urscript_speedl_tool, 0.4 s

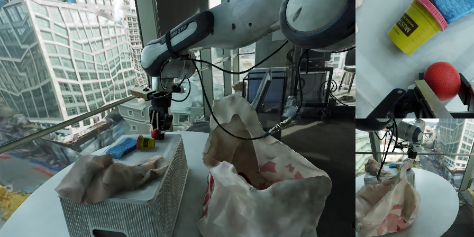R -110 298 665, -21 97 -14, -57 0 82, 43. Camera 470, -4 34 94, 99 11 0

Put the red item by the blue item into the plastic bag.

speedl(in_tool([-0.001, 0.000, -0.001, 0.00, 0.00, 0.00]), a=5)
rq_move(248)
